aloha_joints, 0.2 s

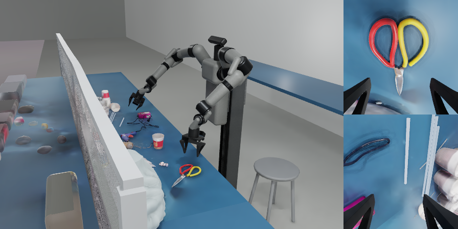R joints -52 70 -71 -103 8 44 -20, 449 -404 126, 42 -27 -87, 81 -32 49, 59. L joints -73 76 -97 -94 -42 -22 -34, 335 389 109, 14 10 -98, -60 80 0, 74. Camera 938 1687 843, -33 -88 -34, -93 36 0
[-1.268, 1.320, -1.697, -1.632, -0.733, -0.379, -0.602, 0.82, -0.909, 1.220, -1.233, -1.797, 0.132, 0.772, -0.346, 0.66]

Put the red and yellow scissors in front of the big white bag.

[-1.271, 1.325, -1.703, -1.643, -0.733, -0.373, -0.613, 0.83, -0.909, 1.220, -1.233, -1.797, 0.132, 0.772, -0.346, 0.67]
